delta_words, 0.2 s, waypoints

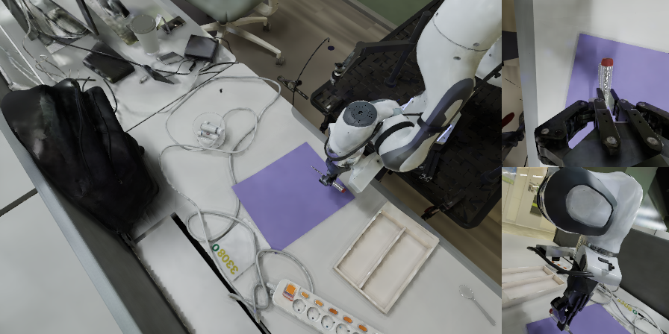R 240 916 423, 2 100 -1, -71 1 -71, 14. Camera 983, -1 89 46, 100 1 0

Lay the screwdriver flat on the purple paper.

R left 29 down 28 away 16 tipaway 1 cw 9 tipleft 1 close 13
